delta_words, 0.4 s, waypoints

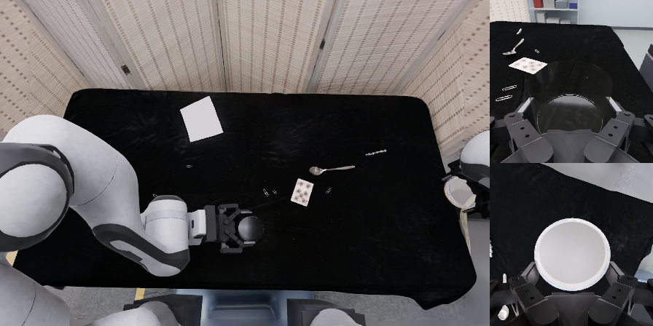R 541 656 204, 0 100 0, 28 0 -96, 82. L 9 809 148, 92 37 8, 10 -2 -100, 80. Camera 861, -1 91 41, 100 1 0

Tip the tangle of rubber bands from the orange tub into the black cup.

R right 0 ccw 1 close 40 L right 8 down 34 away 10 ccw 1 tipright 2 close 40
